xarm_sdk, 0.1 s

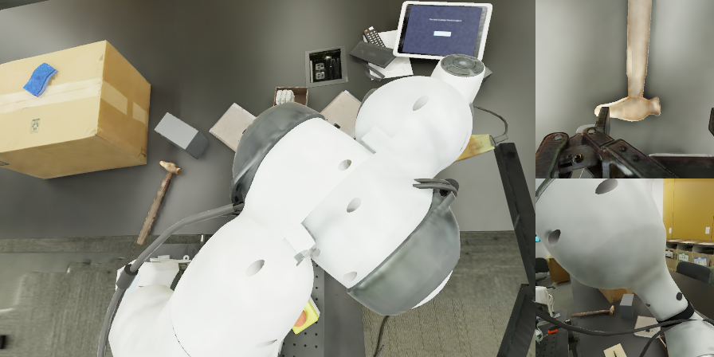R 436 -457 119, -16 -4 -99, -29 96 1, 88. Camera 147 -203 954, 28 20 -94, 3 -98 -20
arm.set_servo_cartesian([436.2, -457.3, 118.5, 179.3, -9.7, -162.8])
arm.set_gripper_position(850)

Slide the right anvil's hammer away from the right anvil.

arm.set_servo_cartesian([434.2, -454.7, 119.5, 179.8, -10.2, -164.8])
